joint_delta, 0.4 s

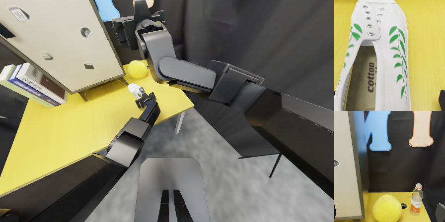R joints -62 2 72 -102 -26 -59 44, 622 118 487, 91 41 -1, 41 -91 0, 100. L joints 27 3 -24 50 28 50 -7, 681 201 31, 73 46 -50, 54 -84 1, 99. Torso joints 40. Base. Camera 220 26 601, 51 0 -86, -2 -100 -1

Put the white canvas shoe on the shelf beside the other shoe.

R500500500500500500500499 L501498500500500500500499 B500500500
